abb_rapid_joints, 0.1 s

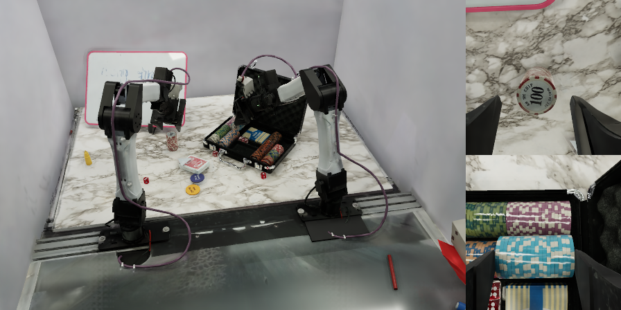R joints 16 109 68 5 -27 -19, 458 -105 84, 57 64 -52, 74 -67 -1, 67. L joints -19 101 75 -25 1 0, 415 165 103, 57 -20 -79, -33 -94 0, 61. Camera -797 143 928, 77 -13 -63, -17 -99 0
T_ROB_R: MoveAbsJ [16.2,109.2,67.6,5.3,-27.2,-18.8], vmax, fine, tool0;
T_ROB_R: g_MoveTo 66.7;
T_ROB_L: MoveAbsJ [-18.7,101.2,74.8,-25.5,0.9,0.2], vmax, fine, tool0;
T_ROB_L: g_MoveTo 60.7;

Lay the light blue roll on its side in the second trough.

T_ROB_R: MoveAbsJ [16.1,111.3,68.4,5.3,-27.3,-19.0], vmax, fine, tool0;
T_ROB_R: g_MoveTo 26.4;
T_ROB_L: MoveAbsJ [-18.2,103.6,69.9,-19.6,1.9,1.5], vmax, fine, tool0;
T_ROB_L: g_MoveTo 61.5;
